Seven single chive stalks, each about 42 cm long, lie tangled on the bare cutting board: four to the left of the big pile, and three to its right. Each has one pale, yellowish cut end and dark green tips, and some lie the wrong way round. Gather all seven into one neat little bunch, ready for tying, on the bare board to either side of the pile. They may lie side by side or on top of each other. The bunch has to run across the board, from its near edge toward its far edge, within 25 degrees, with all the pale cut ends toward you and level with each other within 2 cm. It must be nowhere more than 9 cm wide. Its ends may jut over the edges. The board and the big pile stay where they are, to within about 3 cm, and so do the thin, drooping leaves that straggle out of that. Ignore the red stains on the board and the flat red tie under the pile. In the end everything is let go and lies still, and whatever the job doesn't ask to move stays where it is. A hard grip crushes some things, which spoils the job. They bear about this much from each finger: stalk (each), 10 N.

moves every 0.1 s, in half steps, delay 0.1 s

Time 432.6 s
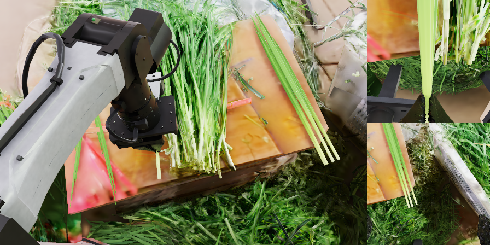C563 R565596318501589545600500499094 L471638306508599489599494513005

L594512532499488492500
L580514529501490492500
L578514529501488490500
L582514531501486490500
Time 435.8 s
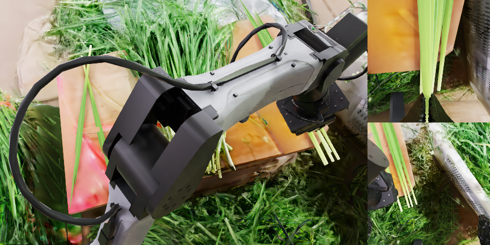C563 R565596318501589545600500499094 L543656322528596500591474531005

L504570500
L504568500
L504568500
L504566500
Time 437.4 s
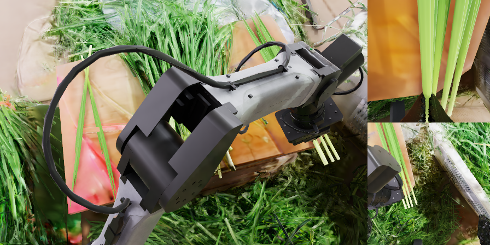C563 R565596318501589545600500499094 L544667322527596498592475531005

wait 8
L498496500500500500514
L498496500500500500514
L498496500500500500508
hold
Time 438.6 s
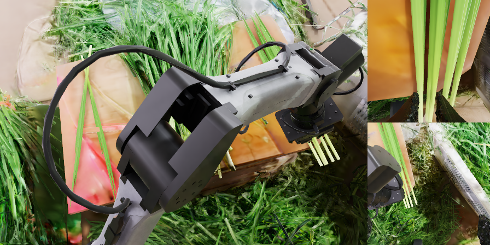C563 R565596318501589545600500499094 L544667322527596498592475531018

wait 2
L502488502
L502478504504500496500
L504454506507500491500
L507430508511500487500
L487402519515502485500
L466386528517502485500
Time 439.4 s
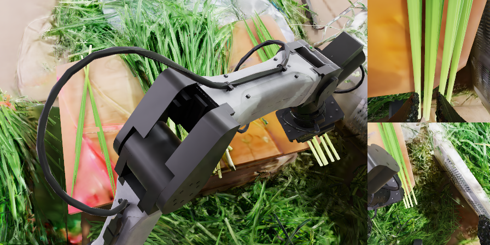C563 R565596318501589545600500499094 L544662322530595501591471530018

L438404534514506493500
L412434538508506503500
L400464535505508510500
L423482517501508510500
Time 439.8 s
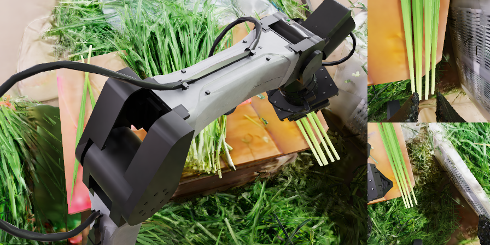C563 R565596318501589545600500499094 L536649329534594508590465527018

L425484511503510510500
L421480515505510510500
L405478522505510512500
L421478521505508510500
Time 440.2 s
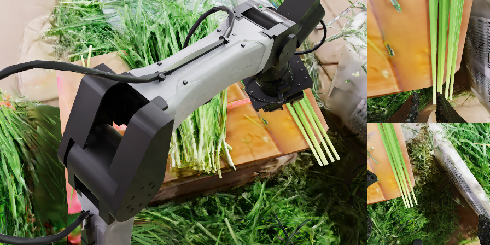C563 R565596318501589545600500499094 L526648333530595507592469525018

L419482521507508510500
L417486517507510512500
L405488522507510512500
L419486521507508510500
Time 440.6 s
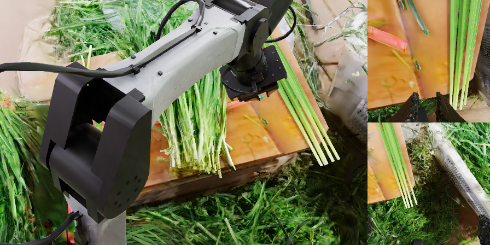C563 R565596318501589545600500499094 L515647337527596509593471522018

L419488521509508511500
L417490519509510511500
L407490522509512513500
L419488519507508512500
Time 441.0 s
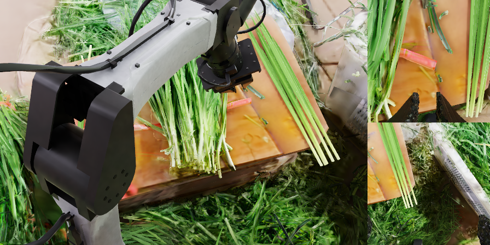C563 R565596318501589545600500499094 L504647342524596511595474519018

L419488521507508512500
L419490517507510512500
L407488522509510511500
L421488517507508510500
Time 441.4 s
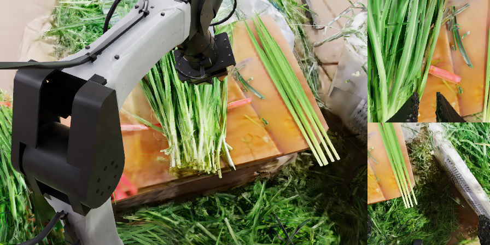C563 R565596318501589545600500499094 L493647347521597514596477516018

L421488517507508512500
L423488517507510512500
L411488524507510512500
L423488519505508510500
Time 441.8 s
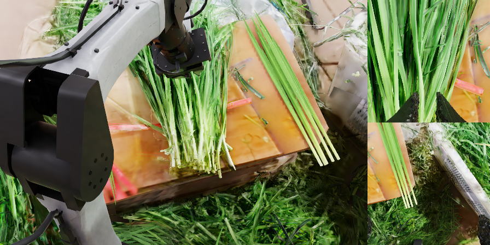C563 R565596318501589545600500499094 L482647351518597516597480514018

L423486521505508510500
L425486525505510512500
L416486534507510512500
L428488531505508510500
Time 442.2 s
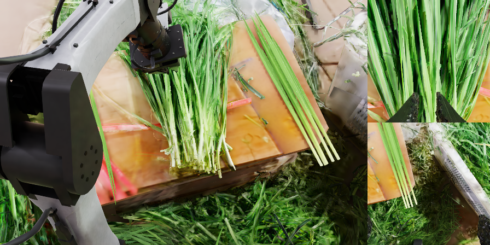C563 R565596318501589545600500499094 L470645355515597518598483511018

L426498531503508510500
L424506531499510510500
L412510534499508512500
L428508527499506510500
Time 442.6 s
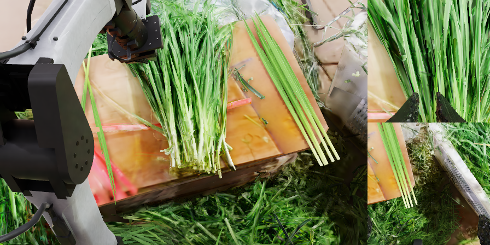C563 R565596318501589545600500499094 L459644361512597521599486509018

L429506525499508510500
L428504527499510510500
L414506536499510510500
L425508525499506510500
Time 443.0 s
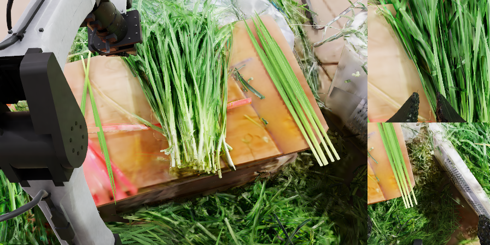C563 R565596318501589545600500499094 L449644365509597523599489507018

L425512523499506510500
L425514523499508510500
L414514534499508510500
L425516525499506508500
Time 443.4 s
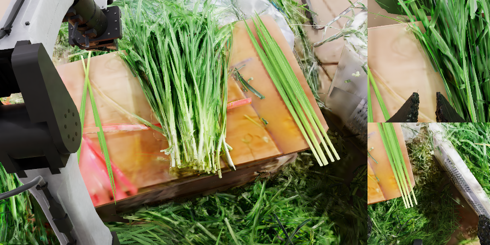C563 R565596318501589545600500499094 L438645370506597524600493505018

L427528521497506508500
L433540520497508508500
L432544529499508508500
L437540522501506508500
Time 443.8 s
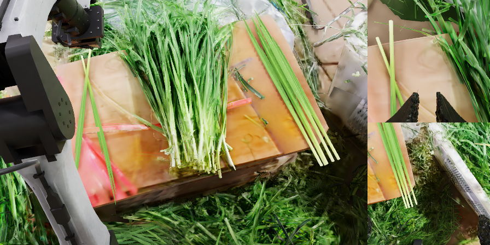C563 R565596318501589545600500499094 L429649373504597523600495503018

L449538521503504508500
L462536525506504506500
L468540526506504506500
L469546522504502504500
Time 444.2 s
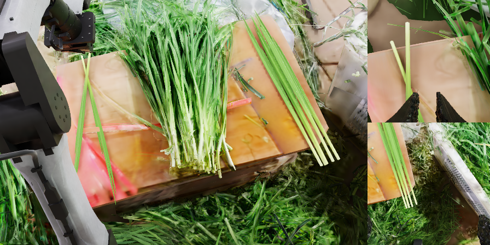C563 R565596318501589545600500499094 L424652374502597524600497502018

L471548516
L475546510
L477544510
L476544508
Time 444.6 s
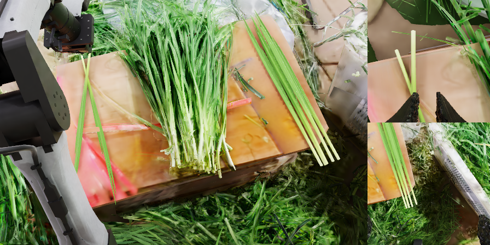C563 R565596318501589545600500499094 L422655376502597525600498501018

L476546508500502504500
L476546506
L478540505
L478532507
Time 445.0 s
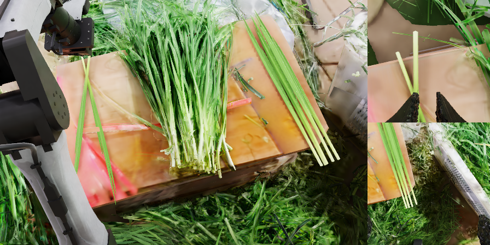C563 R565596318501589545600500499094 L421658376502597525600498500018

L480530505
L482528503
L482528503
L482528503
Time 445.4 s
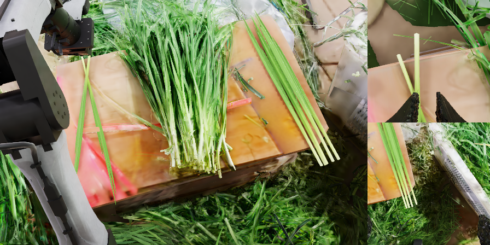C563 R565596318501589545600500499094 L420658377501597526600499500018

L486526501
L490518499
L498506500
hold
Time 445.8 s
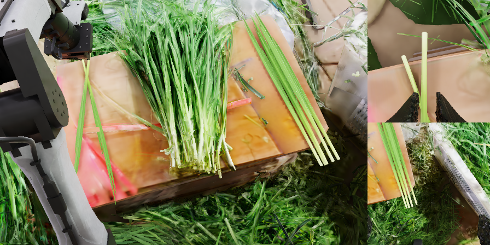C563 R565596318501589545600500499094 L418662376500597524600499500018

hold
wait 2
L500506500
L498512498
L496524498
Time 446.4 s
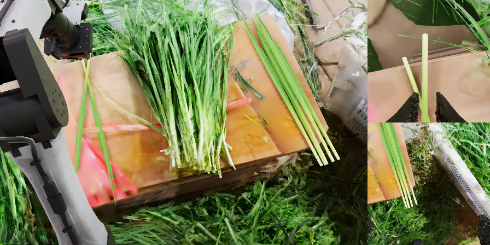C563 R565596318501589545600500499094 L418662377500597525600500500018

L494530496
L494526500
L494522502
L496520502
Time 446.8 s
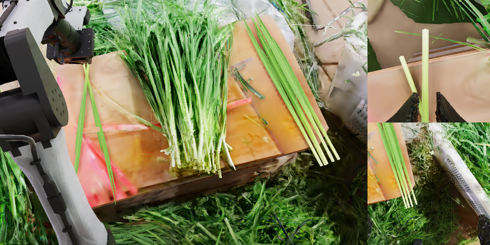C563 R565596318501589545600500499094 L418666376500597524600500500018

L496520502
L496520500
L496520502
L496516500
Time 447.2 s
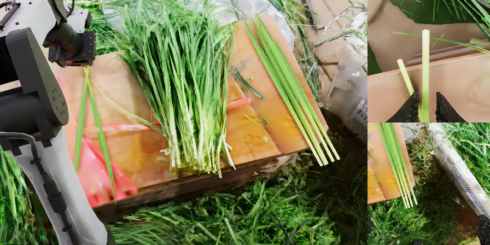C563 R565596318501589545600500499094 L418668376500597525600500500018

L496514500
L498510498
L498506500
L498506498
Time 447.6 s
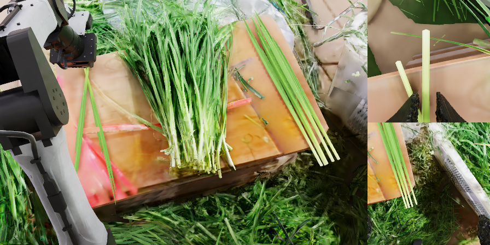C563 R565596318501589545600500499094 L418669376500597525600500500018

L498506498
L498506498
L498504498
L498504498
L498504498
L498504498
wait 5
L498502500498498498489
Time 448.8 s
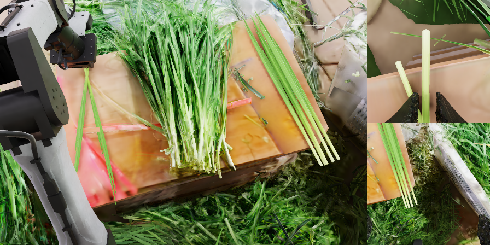C563 R565596318501589545600500499094 L418670376500597525600500500018

L498502500498498500489
L502502500498500498495
L510502499
L510502499
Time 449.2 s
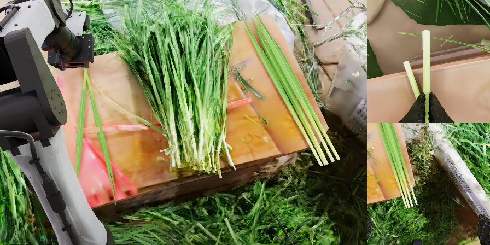C563 R565596318501589545600500499094 L416670376500597526600500501006

L508502499
L508494499
L506486500
L504466500
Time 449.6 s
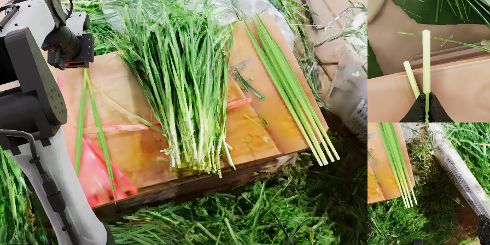C563 R565596318501589545600500499094 L416670376500597525600500501005

L504444500
L504432500
L504424502
L504436500
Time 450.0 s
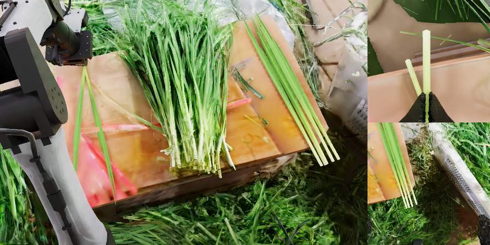C563 R565596318501589545600500499094 L416666377501597523600499501005

L504448498
L504456498
L504456502506500502500
L502456504508500501500
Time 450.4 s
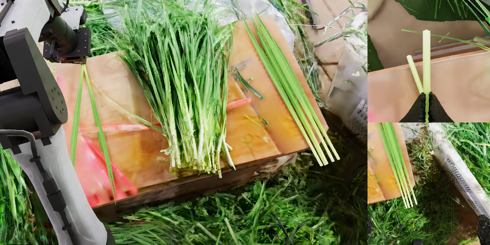C563 R565596318501589545600500499094 L416665376501598521600499501005

L500456506508500501500
L501456508508500503500
L501458508508500503500
L501466508508500503500
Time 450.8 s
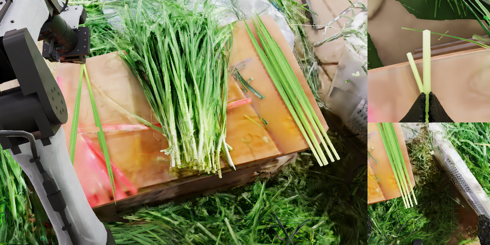C563 R565596318501589545600500499094 L416663376501597522600499501005

L500478506506500502500
L502494504
L502504502
L502506502
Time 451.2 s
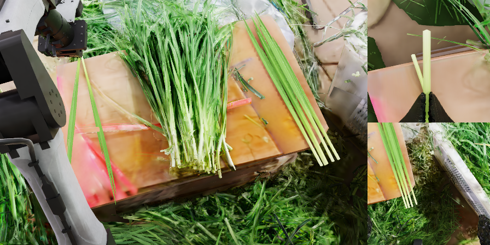C563 R565596318501589545600500499094 L416659376500597525600500501005

L500508500
L500506500
L498506500
L500508498
L500508498
L500508498
L500506498
L504496496498506500500
L510482493498510500500
L523452488498524502500
L535422486498536502500
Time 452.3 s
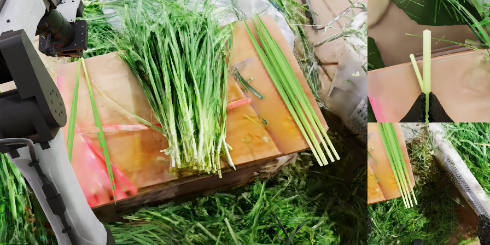C563 R565596318501589545600500499094 L417659376500597524600500499005

L553400482502548502500
L568390473502556502500
L584410462502558502500
L591436456500560500500
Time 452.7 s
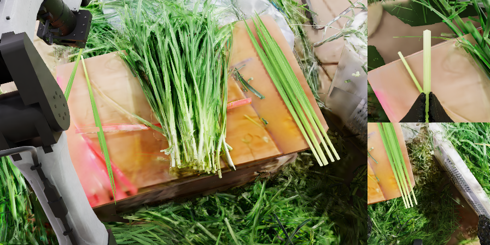C563 R565596318501589545600500499094 L425645374503597525597503477005

L572466461498548498500
L573492455494546498500
L575506453492544499500
L569508457492540499500
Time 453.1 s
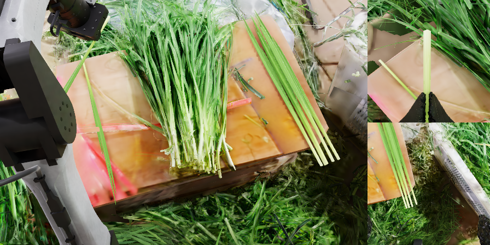C563 R565596318501589545600500499094 L436641370507597524590505456005

L580498461498544498500
L584494460500546498500
L572494463500540498500
L574494467502542498500
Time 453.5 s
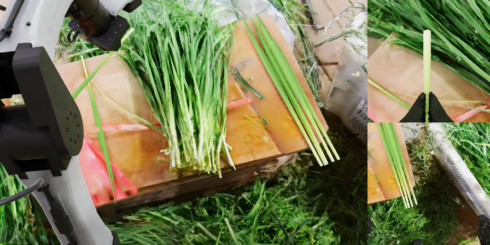C563 R565596318501589545600500499094 L448641364510597520579504439005

L578498465502544498500
L568500465500540498500
L576498469504542496500
L578496469504544496500
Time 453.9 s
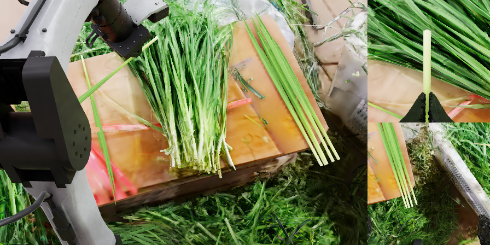C563 R565596318501589545600500499094 L459641360512598517566505425005

L570498471504540496500
L576496473504542496500
L578498471504544498500
L568498471504540496500
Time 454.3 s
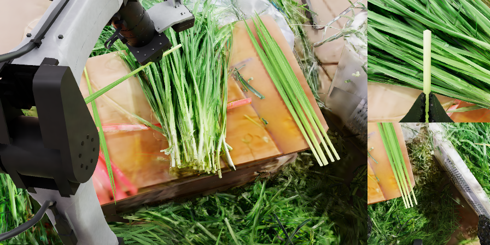C563 R565596318501589545600500499094 L471641355515598515551505414005

L574498469504542496500
L576498467504544496500
L566498472504540496500
L574498469504544496500
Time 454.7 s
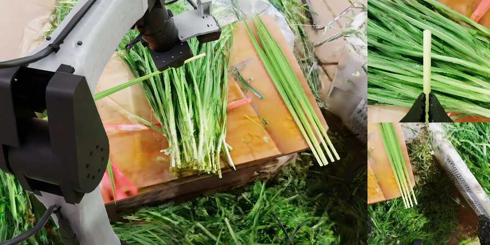C563 R565596318501589545600500499094 L482640351517598512532506406005

L576498467504548496500
L558498474504538496500
L564498470502542496500
L568498469502548496500
